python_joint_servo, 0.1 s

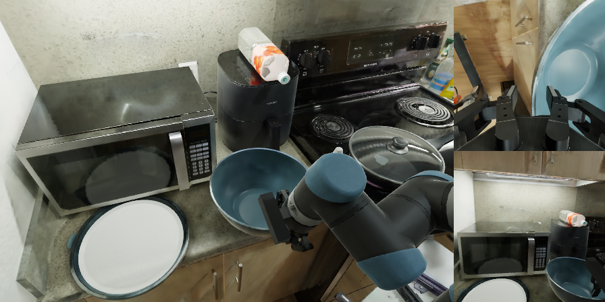R joints -181 -110 148 -145 -95 -75, 333 107 124, 29 -9 -95, 91 -28 30, 40. Camera 124 418 683, 61 -42 -67, -57 -82 0
arm.servo_j([-3.156, -1.916, 2.582, -2.532, -1.658, -1.302])
arm.gripper.move(0.040)

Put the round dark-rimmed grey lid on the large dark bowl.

arm.servo_j([-3.129, -2.008, 2.513, -2.362, -1.651, -1.317])
